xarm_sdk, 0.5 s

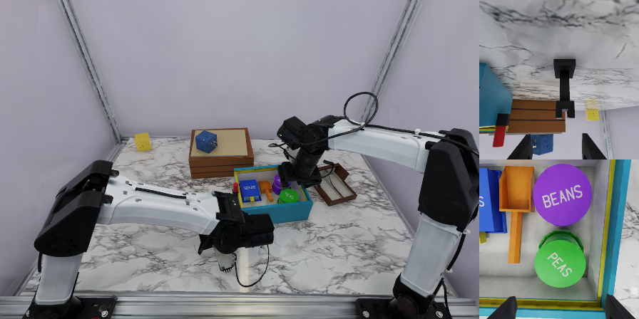R 317 -176 132, 22 6 -97, 15 -99 -3, 70. L 196 61 93, 65 22 -73, -33 94 -2, 43. Camera -180 1 658, 76 -1 -64, 0 -100 1
right.set_servo_cartesian([317.3, -176.3, 132.5, -178.4, -13.0, 8.0])
right.set_gripper_position(626)
left.set_servo_cartesian([196.4, 61.1, 92.8, -178.6, 43.4, -159.6])
left.set_gripper_position(384)

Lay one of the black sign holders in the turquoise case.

right.set_servo_cartesian([317.5, -176.1, 132.6, -178.4, -13.1, 8.0])
right.set_gripper_position(618)
left.set_servo_cartesian([198.3, 67.0, 95.2, -179.4, 39.9, -159.1])
left.set_gripper_position(393)
